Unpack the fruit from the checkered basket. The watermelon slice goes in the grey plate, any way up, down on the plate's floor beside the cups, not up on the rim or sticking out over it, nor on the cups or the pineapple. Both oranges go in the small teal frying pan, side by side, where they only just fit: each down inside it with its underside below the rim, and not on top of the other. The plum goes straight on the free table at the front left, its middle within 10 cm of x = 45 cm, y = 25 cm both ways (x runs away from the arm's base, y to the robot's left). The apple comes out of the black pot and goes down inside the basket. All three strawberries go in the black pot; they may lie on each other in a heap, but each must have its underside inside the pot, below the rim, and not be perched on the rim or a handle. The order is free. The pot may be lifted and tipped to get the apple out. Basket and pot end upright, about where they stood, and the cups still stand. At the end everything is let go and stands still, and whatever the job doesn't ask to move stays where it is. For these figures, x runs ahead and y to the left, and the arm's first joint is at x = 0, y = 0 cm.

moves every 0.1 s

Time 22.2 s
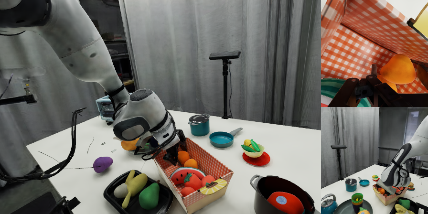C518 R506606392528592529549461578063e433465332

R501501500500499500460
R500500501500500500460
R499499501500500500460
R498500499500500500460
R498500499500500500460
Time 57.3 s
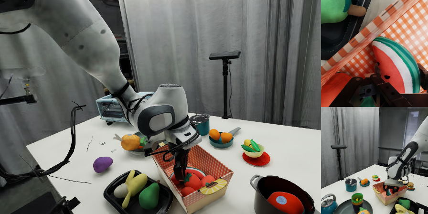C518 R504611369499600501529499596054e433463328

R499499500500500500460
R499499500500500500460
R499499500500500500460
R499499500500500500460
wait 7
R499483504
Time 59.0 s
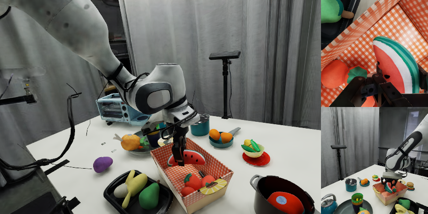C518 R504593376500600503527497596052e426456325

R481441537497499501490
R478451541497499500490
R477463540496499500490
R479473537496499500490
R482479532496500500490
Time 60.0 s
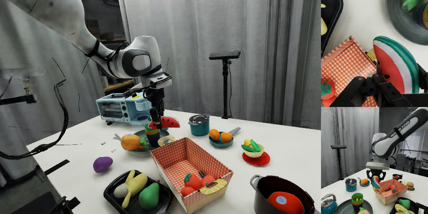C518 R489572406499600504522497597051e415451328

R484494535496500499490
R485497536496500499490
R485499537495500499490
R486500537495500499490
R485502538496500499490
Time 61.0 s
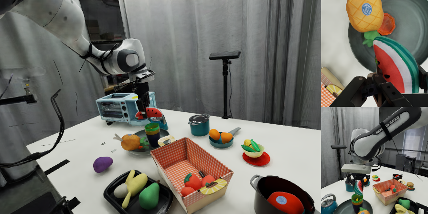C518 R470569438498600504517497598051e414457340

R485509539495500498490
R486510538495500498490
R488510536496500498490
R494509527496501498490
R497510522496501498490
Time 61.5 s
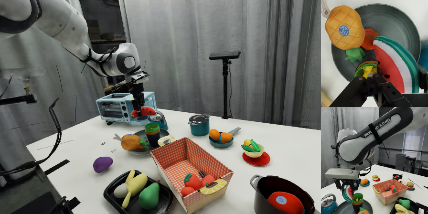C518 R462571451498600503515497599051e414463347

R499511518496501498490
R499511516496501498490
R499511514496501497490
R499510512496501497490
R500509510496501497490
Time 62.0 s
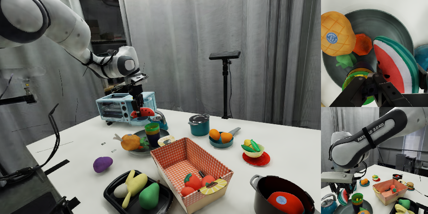C518 R460574456497600503514497599051e415467351

R501508509496501497490
R501507508496502498490
R501507507496502498490
R502507506497502497490
R503506504497501497490
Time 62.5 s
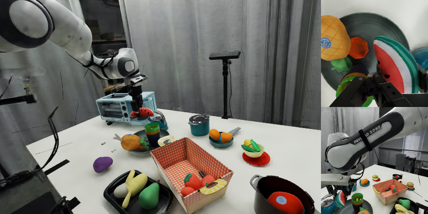C518 R458576459497600503514498599051e415469353

R504505502497501497490
R505504501497501497490
R505503500497502497490
R505503500497502497490
R503503500497501498490
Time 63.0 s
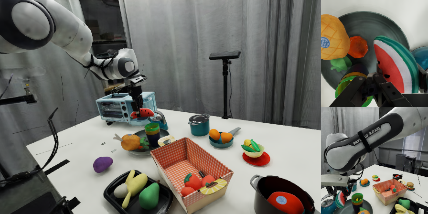C518 R459576459499600502515498599051e415470354

R502502500
R502501500
R502500499
R502500499
R501499498
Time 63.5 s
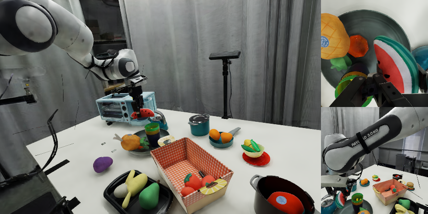C518 R459577460500600500515500599051e415472355

R500500499
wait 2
R500511496
R502522493
R502533493
R502541495
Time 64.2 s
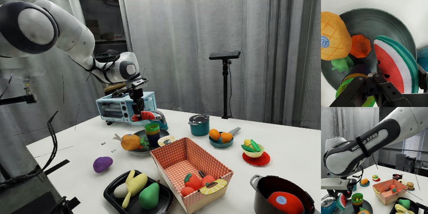C518 R460582458499600498516502599050e415473356

R501547498
R501550499
R500537500
R501534501
R501530502
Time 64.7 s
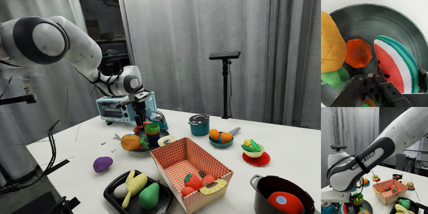C518 R460598457499600498515502599050e418480359

R501528502
R501525503
R501522503
R501518504
R502514505
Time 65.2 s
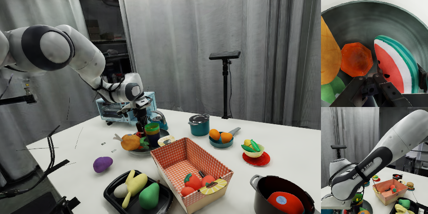C518 R459606456499600498515503599050e418483361

R502512505
R502508505
R503508505
R503509505
R503509505
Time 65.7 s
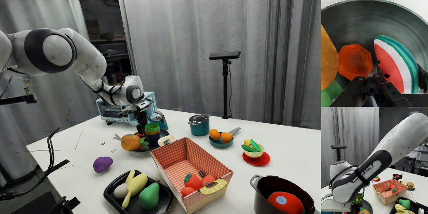C518 R459609456499600498515502599050e419485361

R502508505
R502507506
R502504506
R502503506
R502502505
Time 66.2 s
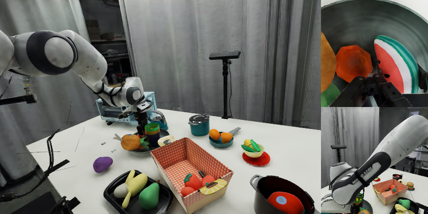C518 R459611457499600498515502599050e419486362

R502502505
R502501503502501499517
R501501502501501499517
R501500501501500500517
R500500500500500500512
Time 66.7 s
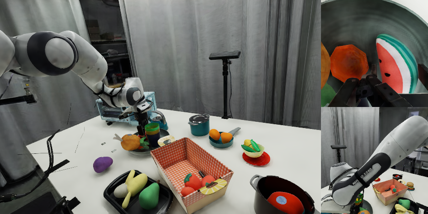C518 R460611458500600500516500599066e419486362

hold
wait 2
R499478499
R499455499
R499434498
R497420495
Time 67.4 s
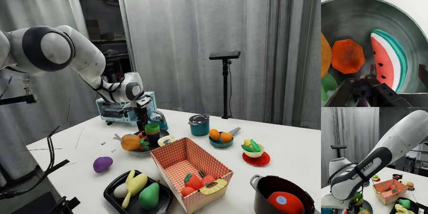C518 R462602460501600501516498599068e418483360

R495415492
R492416490498499502500
R496423481498497503500
R502429473498494504500
R510446464498493504500
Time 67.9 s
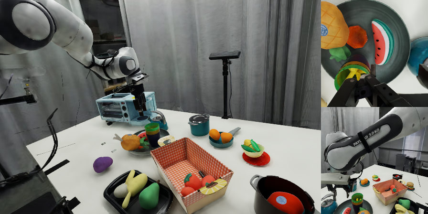C518 R465573458504600501514499599068e415470353

R515460458499492505500
R515471455499492505500
R514479453499492505500
R513483452499491505500
R511484453499491505500
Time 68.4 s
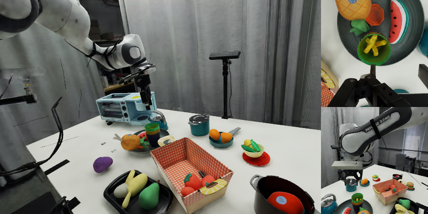C518 R476563445504600499507500600068e416462345

R512486453500491505500
R513487454500492505500
R513488455501492505500
R514490456501492505500
R515492456501492504500
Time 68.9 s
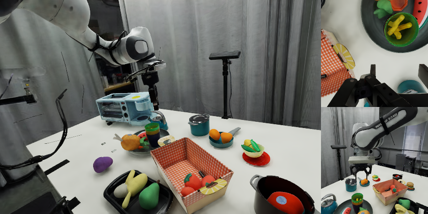C518 R487560430503600498500502600068e418458337

R515493457502492504500
R516494458502491504500
R517495458502491503500
R517495459502492503500
R518496460503492503500
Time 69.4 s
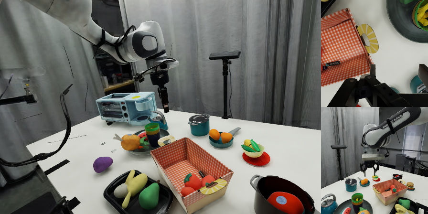C518 R497560416502600497493503600068e420455332

R518497460503492502500
R519497460503492502500
R519498460503492502500
R519498461503492502500
R519499461503492502500
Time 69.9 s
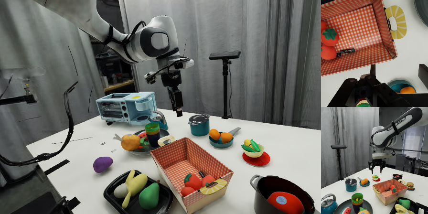C518 R509560399502600497485503599068e422454326

R519500462503492502500
R519500462503492502500
R519500463503492502500
R520501464503491502500
R521502464503491502500
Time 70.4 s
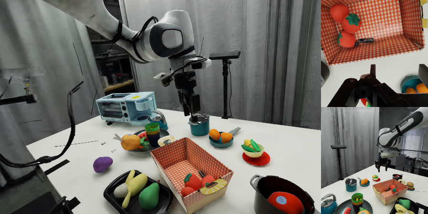C518 R519561386501600497478503598068e425454323

R522503465503492502500
R523505466503492502500
R524507468503492502500
R525508469503492502500
R527508470504492502500
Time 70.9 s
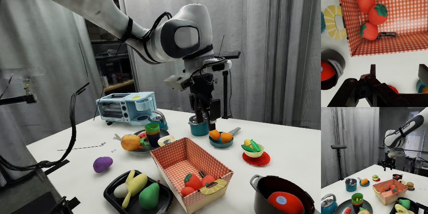C518 R529563369501600496470504595068e429455318

R530507471504492502500
R531507471504492502500
R532508471504492501500
R532509471503492501500
R531509471503492501500
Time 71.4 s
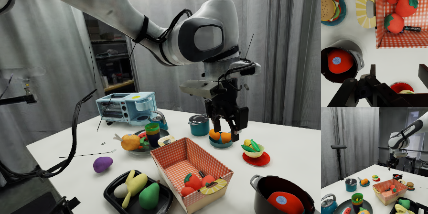C518 R540566354501600497463504593068e434458315

R532509472504492501500
R532509471504492502500
R532509471504492502500
R532511471503492502500
R531511471503492502500
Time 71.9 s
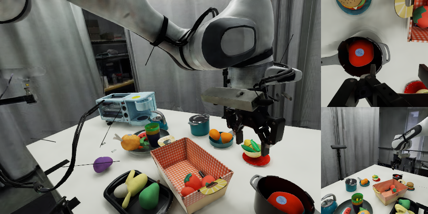C518 R551570340502600497456504590068e441463311

R529511474503492502500
R521508482503493503500
R517507486503494503500
R514507489503494503500
R513506491503495503500
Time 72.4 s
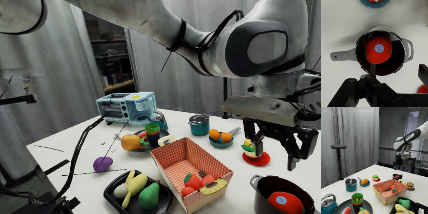C518 R559574331502600497452504587068e446469309

R511506492503495503500
R509505493503496503500
R507504494503496502500
R506503495503496502500
R506502496503496502500
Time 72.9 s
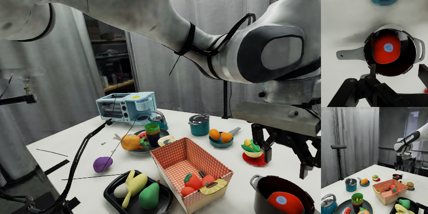C518 R562576328502600497450504586068e449472308

R506502496503496502500
R505502496503497502500
R503501498503497503500
R501500500503497503500
R500499502503497503500
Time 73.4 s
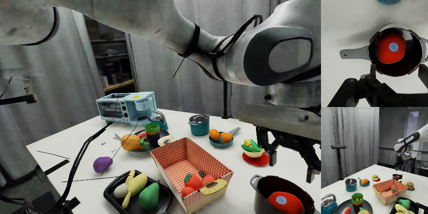C518 R564578326502600497448504586068e450474307

R499498503503498502500
R499498503503498502500
R498498502503498502500
R499498502503498502500
R499499502503499502500
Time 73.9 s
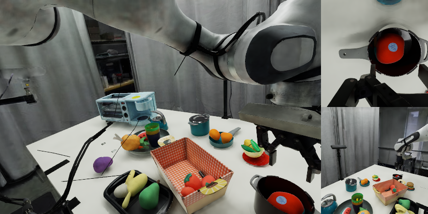C518 R564577326500600498447502585068e451474307

R500500502
R500501502
hold
hold
hold
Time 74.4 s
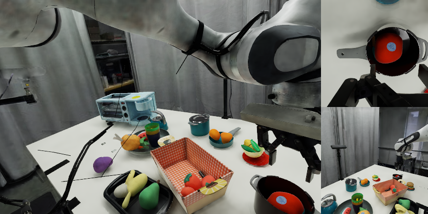C518 R564577327499600500447500585068e451475306

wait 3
R498511500500499499500
R496522500500497499500
R494535500500496499500
R494544500500495499500
R495546500500496498500
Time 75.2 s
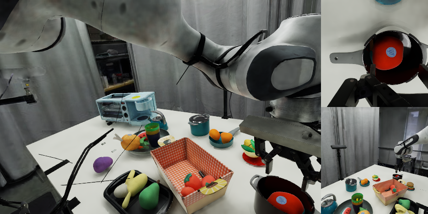C518 R562586327498600500444498583068e453477306

R498542499499497498500
R499534499
R500525498
R501519498499499497500
R502515498499499497500
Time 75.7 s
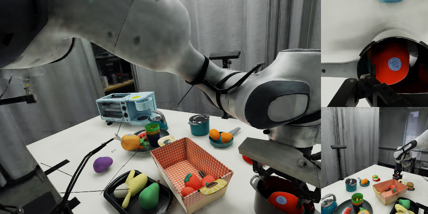C518 R561598327497600501443498582068e455482307

R502513498499499497500
R502512498499499497500
R502510498499499498500
R501511498
R501512498
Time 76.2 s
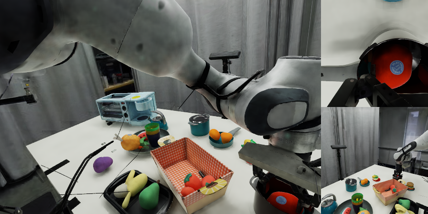C518 R561601327497600501443498582068e456484307

R502512499499499498500
R503510499499499497500
R503508499499499497500
R503506499499499497500
R503504499499499497500
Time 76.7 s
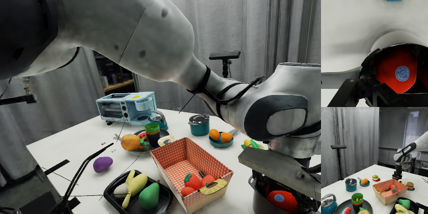C518 R561603327497600501443498582068e457485307

R503503499499499497500
R503502499499499497500
R503502499499499498500
R501502498
R500501498498499499460
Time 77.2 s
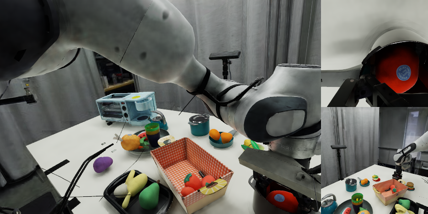C518 R562604327499600501443499582066e457485307

R499500498499499499460
R499500499499500499460
R497500499499500500460
R497500498500500500460
R497499498500501500460
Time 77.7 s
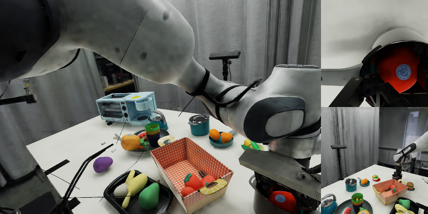C518 R563604327500600500442500581057e457485307

R497499498
R497499499
R497499499
R497499499
R498499500
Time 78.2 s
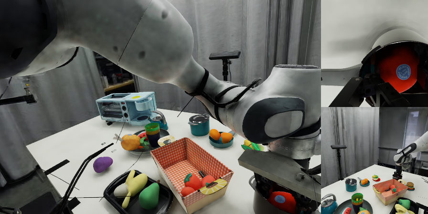C518 R562604327500600500442500582057e457485307

hold
hold
hold
hold
R500479501
R500459501
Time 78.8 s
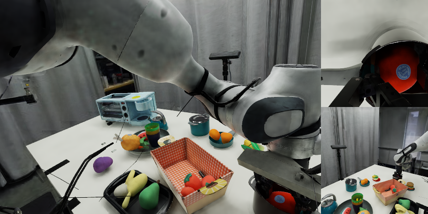C518 R562603327501600500443500582057e456483306

R500439501
R498427501
R494423503500499502490
R490426504
R480442512500498502490
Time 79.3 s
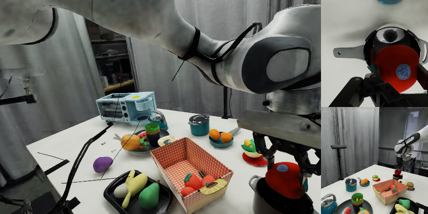C518 R562578328501600500442501582057e450473306

R472458520
R468472523500498501490
R464481526500497501490
R462485527
R464486526
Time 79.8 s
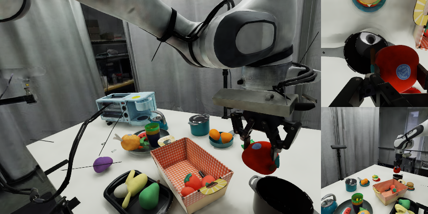C518 R550569337498600500440499580057e442463307

R465487527499498499490
R465488528499497498490
R468489526499497498490
R467490527500498498490
R467491527500498498490
